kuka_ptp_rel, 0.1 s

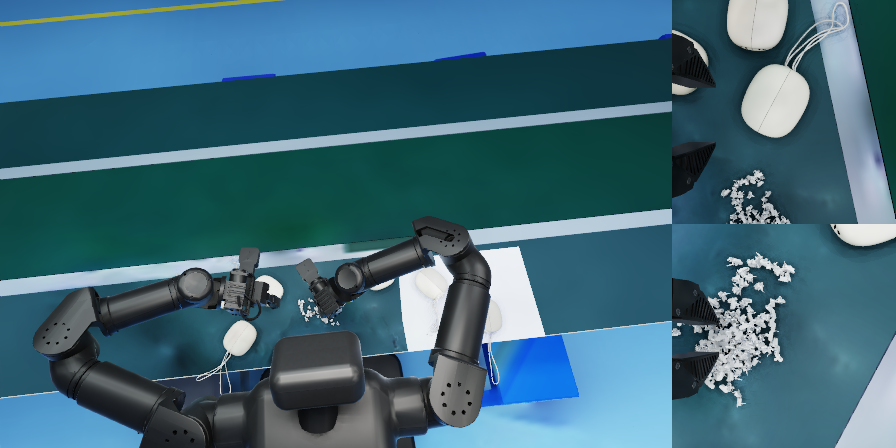R joints -90 -28 118 -121 -152 15 -63, 264 -35 37, 0 0 -100, 46 -89 0, 26. L joints -109 63 -120 -135 162 27 70, 287 163 128, 0 0 -100, -20 -98 0, 53. Camera 51 -48 1270, 37 -2 -93, -11 -99 -2

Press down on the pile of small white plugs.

R: PTP_REL {A1 -0.92, A2 -0.45, A3 -0.71, A4 -0.74, A5 -1.38, A6 0.30, A7 -0.69}
R: GRIP(27.6)
L: GRIP(53.4)
